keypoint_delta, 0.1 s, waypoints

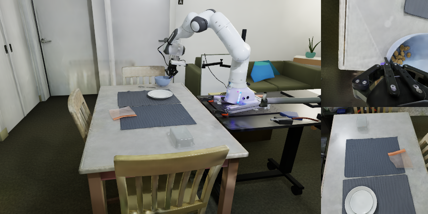R 89 514 1957, -16 98 -6, -92 -17 -34, 5. Camera 574, 0 37 93, 100 0 0

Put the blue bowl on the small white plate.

R500500501495499496505501500
